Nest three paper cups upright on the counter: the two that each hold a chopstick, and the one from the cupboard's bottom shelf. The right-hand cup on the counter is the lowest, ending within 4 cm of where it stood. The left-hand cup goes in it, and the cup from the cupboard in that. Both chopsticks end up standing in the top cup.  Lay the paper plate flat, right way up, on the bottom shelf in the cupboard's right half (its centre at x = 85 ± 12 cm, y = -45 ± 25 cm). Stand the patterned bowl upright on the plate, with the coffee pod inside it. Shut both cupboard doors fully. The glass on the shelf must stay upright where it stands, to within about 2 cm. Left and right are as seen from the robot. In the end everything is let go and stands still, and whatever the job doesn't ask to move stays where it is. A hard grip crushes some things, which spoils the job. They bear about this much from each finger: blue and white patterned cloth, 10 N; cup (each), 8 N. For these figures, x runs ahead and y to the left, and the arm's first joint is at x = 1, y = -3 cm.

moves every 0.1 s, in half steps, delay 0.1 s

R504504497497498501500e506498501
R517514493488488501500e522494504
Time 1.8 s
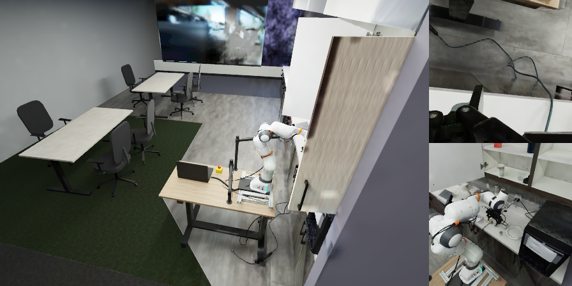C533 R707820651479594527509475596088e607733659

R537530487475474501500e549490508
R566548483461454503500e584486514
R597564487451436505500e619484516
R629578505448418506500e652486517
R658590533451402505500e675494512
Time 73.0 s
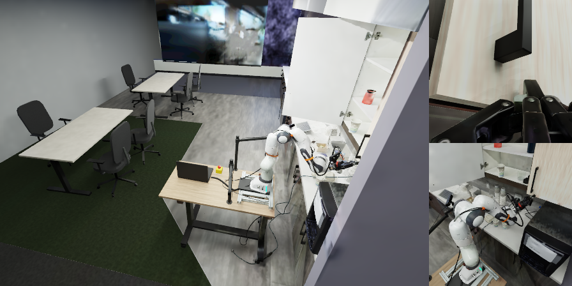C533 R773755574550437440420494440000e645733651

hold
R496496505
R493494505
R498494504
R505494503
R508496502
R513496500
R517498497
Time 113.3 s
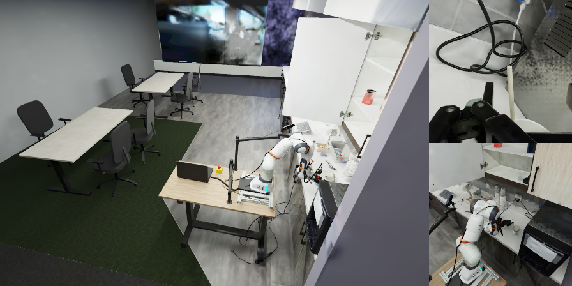C533 R776864623576508436444459428070e679751646

R425528644534480490518
R428538647538478490518
R424538647544476492517
R419536647545476495506
R432540649547480499500
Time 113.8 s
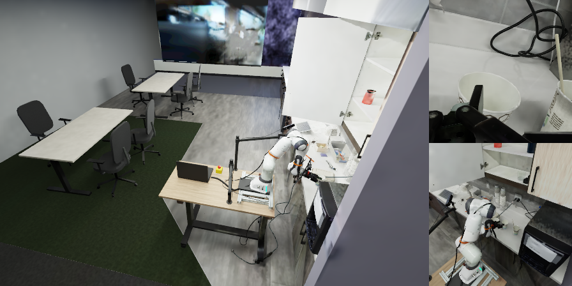C533 R764871650585517451455476414088e677748652

R444544651548482501500
R472550640546490502500
R492556630543496503500
R505562609538502505500
R514570598535504506500
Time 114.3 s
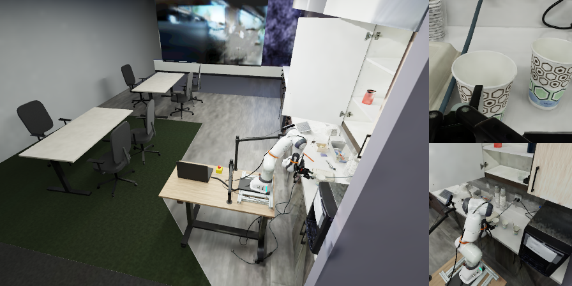C533 R756878676591528468468497405088e677748657

R514562567526508506500
R511552541520510505500
R506538523513510504500
R504528515513510502500
R503520512511508501500
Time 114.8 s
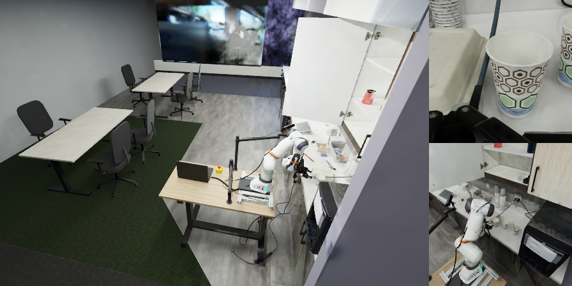C533 R758884685590533472468505405088e682753658

R502518510511508501500
R501516512508506502500
R502514510506504501500
R501510507
R501504503
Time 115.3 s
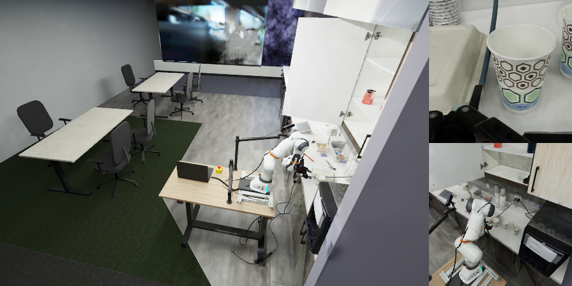C533 R758886686589535470465509407088e684754658

hold
R500496496
R500494496
R500494496
R500494496
R499494497
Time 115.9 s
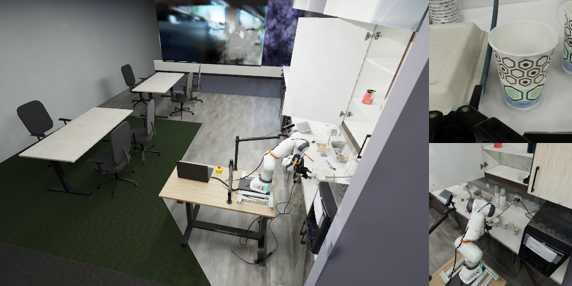C533 R758887686589535470465510407088e685755657

R497496496
R496496498
R515520492
R531542486
R550562484
R564578487
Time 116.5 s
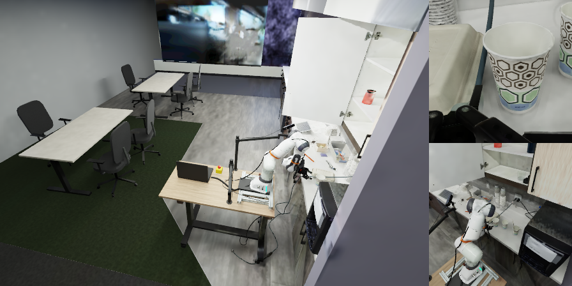C533 R760887684589534469464509407088e686757657

R571574490
R571566492
R570550494
R567536495
R567528495497494501500
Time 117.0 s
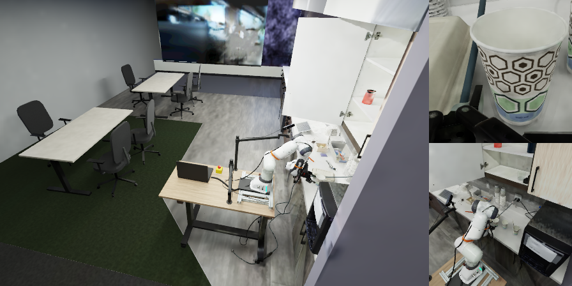C533 R770896680588534468462510408088e693765655

R566526492498492504500
R550524498497492505500
R533522501497492505500
R520520505497492505493
R512520508497492505493
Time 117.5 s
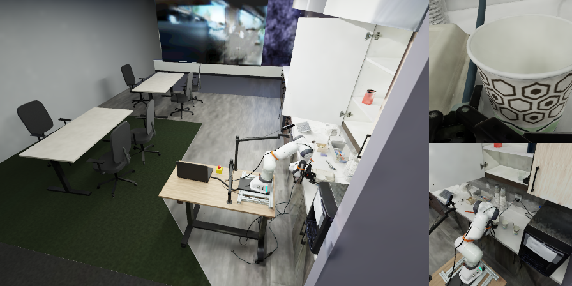C533 R778898678588533467461511408088e695768653

R512518508496490507493
R512518508496490505500
R512514503496494505500
R507512499
R504508500
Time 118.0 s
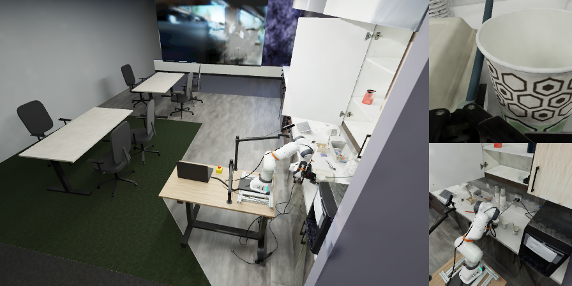C533 R779899679589534469464509407081e696769653

hold
hold
R499496502
R497480501
R497464501
R497446501
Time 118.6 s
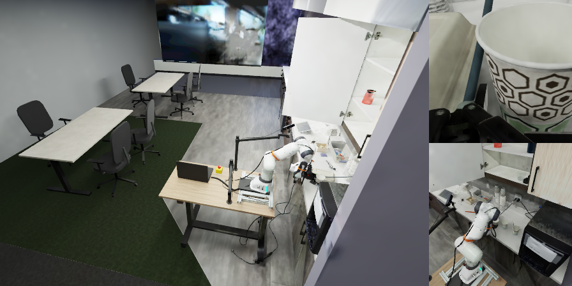C533 R780901679589534469465508407081e696770652

R496432498
R495404493
R487384489
R484358474500500500500
R480340459
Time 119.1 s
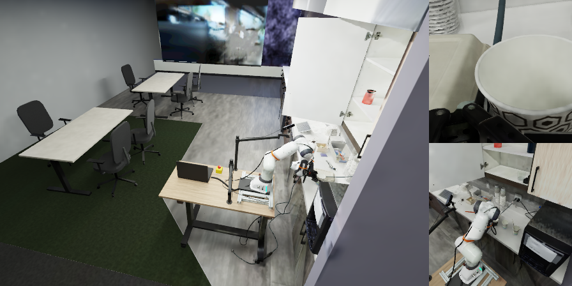C533 R783891681589535472466510406081e691764651

R483326429497496501500
R486318406496496500500
R489326381496502500500
R491338369495508497500
R486392369495512496500
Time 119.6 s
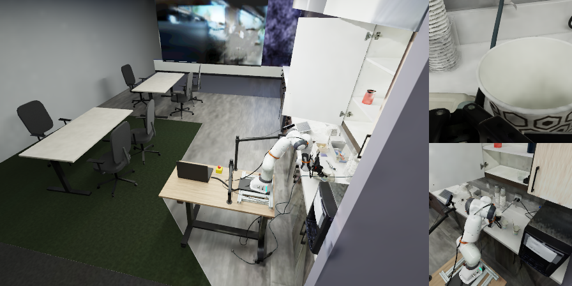C533 R787865668589536474469510406081e673746649

R483446371497516496500
R478502396499516497500
R478538418501514498500
R482536455504510497500
R489522481505506494500
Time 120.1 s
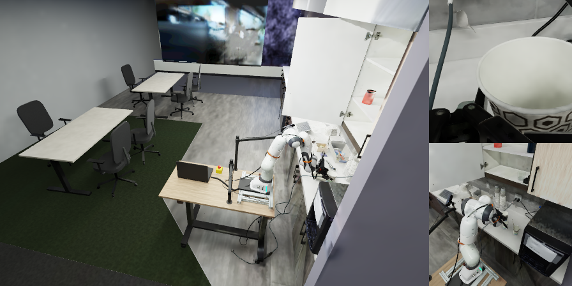C533 R786858647587536466462506408081e664741648

R495508497506504492500
R497496501504504491500
R497490501504504491500
R497490501504504491500
R495492502504502493500
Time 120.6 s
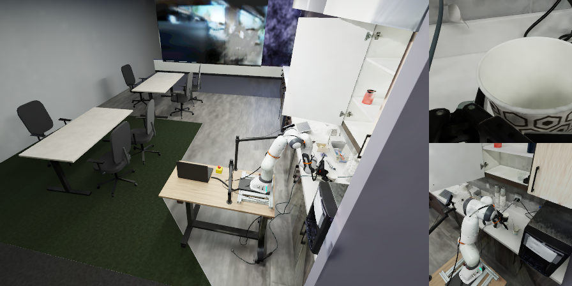C533 R786860645587536465460507408081e666742647

R494494504
R495496502
R496496500
R496494498
R497494496
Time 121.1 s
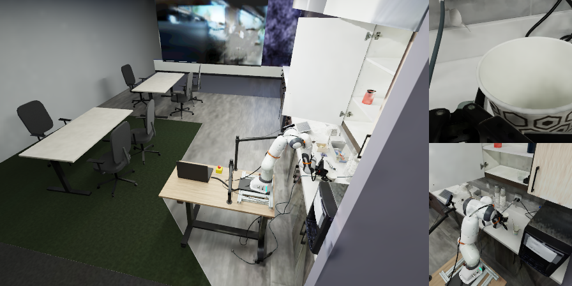C533 R785860646587535465460509409081e666742647

R497494496
R499494497
R498494499
R497494501
R497494501
R497494501
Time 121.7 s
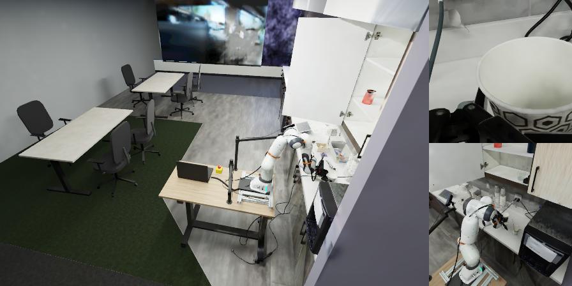C533 R785860645587534465460509409081e666742647

hold
hold
hold
hold
hold
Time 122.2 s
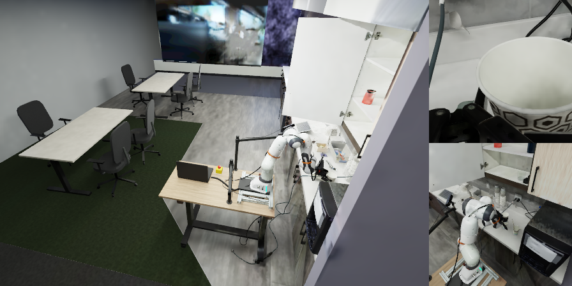C533 R785859645587534465460509409081e665741648

hold
R504512502
R507520504
R508532506
R510542507504502500500
R508554506507502499500
R509564504508502497500
R508570502509500495500
R506572501509500495500
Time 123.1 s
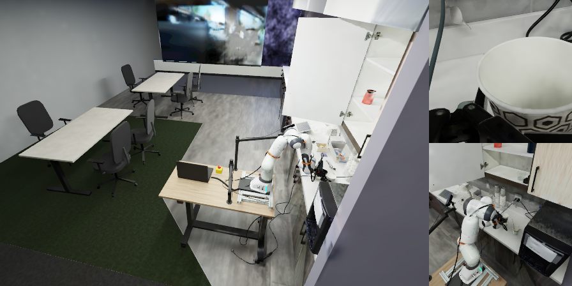C533 R784863646588534466460512409081e667743647

R506572501511502496500
R506570501511502496500
R507568504511502496500
R507566504509502495500
R508554502506502496500
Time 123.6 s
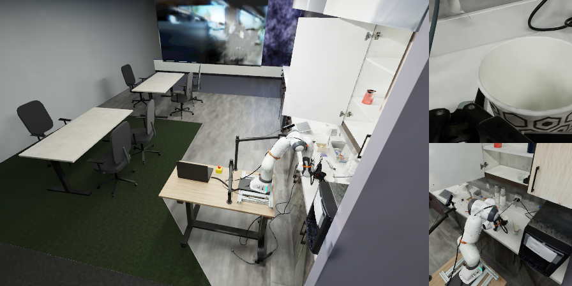C533 R783872646588534468461518410081e673747644

R510542503
R513530502
R514522503
R515518501
R515518501
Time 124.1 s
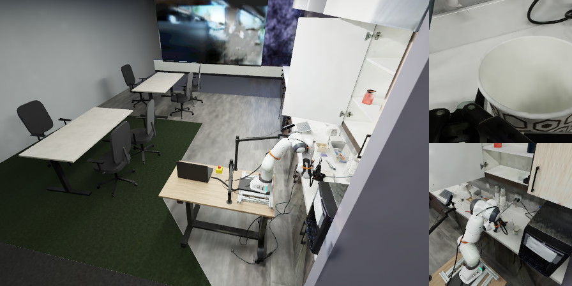C533 R783875646589534469460520410081e675749642

R514518503501500498507
R513518502503500499507
R511514501502500501507
R507506499
hold
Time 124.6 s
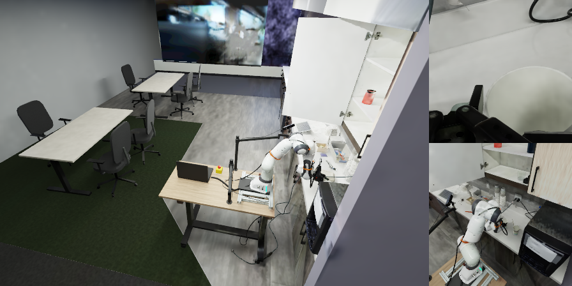C533 R784878647589534469461521411088e678751641

R499494497
R496494498
R495496497
R495496497
R495496497
R495496497
R496496500
R496496500
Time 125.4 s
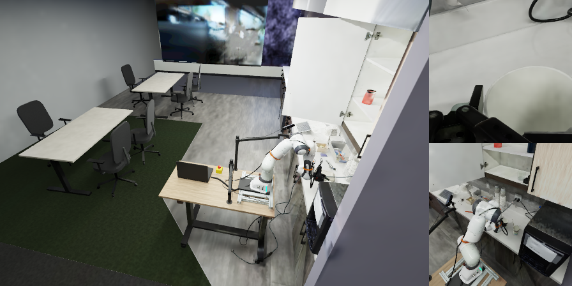C533 R785878646589534469460522411088e678752640

R495496502
R495496502
R495494502
R496494503
R497494501
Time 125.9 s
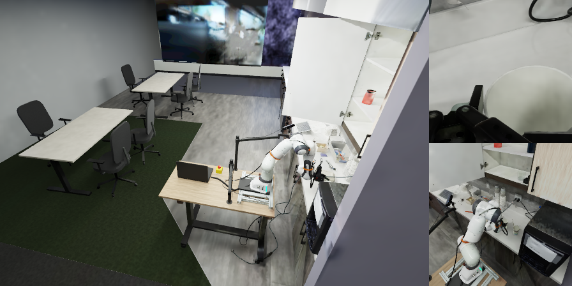C533 R785878647589534469460521411088e678752640

R496494500
R496496500
R496498498
hold
hold
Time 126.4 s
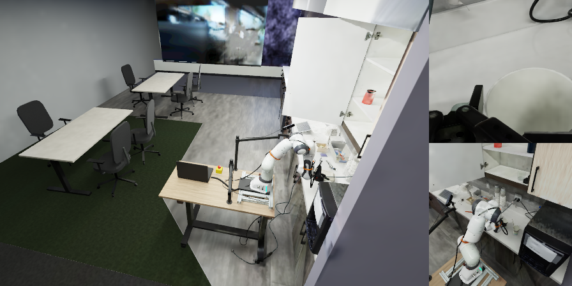C533 R784878647589534469461521410088e678751641

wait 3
R486502506
R471502513
R455500520
R445496522
R432490525500504496500
R420488528501506494500
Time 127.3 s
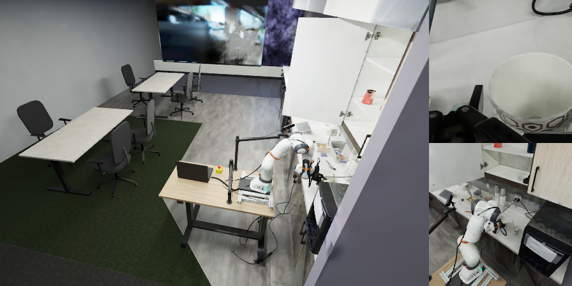C533 R779879650589536471463519409088e676750642

R407492517501510494500
R400496504500512496500
R408504455496522498500
R419510411494528499500
R437506378490534497500
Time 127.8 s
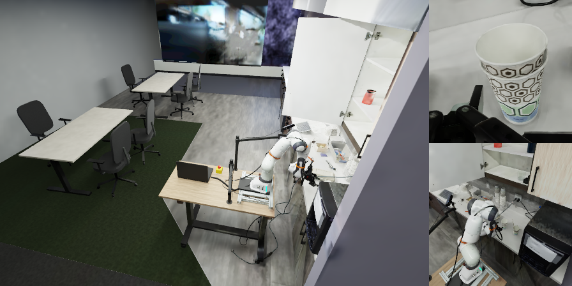C533 R762881651587537467458517411088e673747644

R450504357490536497500
R474508358491536500500
R493512368491534500500
R513516391493530501500
R528520411493526501500
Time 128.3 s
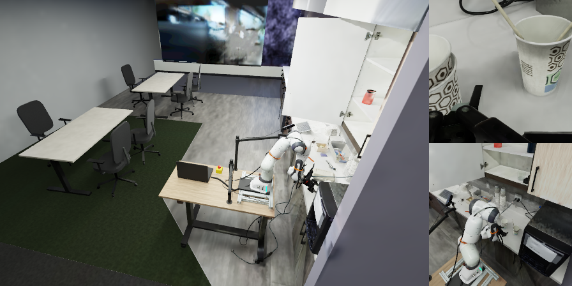C533 R754883627579535449442512419088e672747641

R529524445495518502500e536530486
R526530470496512505500e536530491
R517534488497508505500
R514532498499506506500
R513530500500506504500
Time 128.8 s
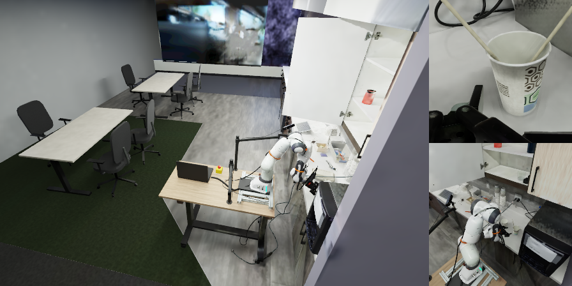C533 R756882618575533443437511423088e673748639

R514526498500506504500
R513526500500504504500
R509522500
R504514497
R499506497
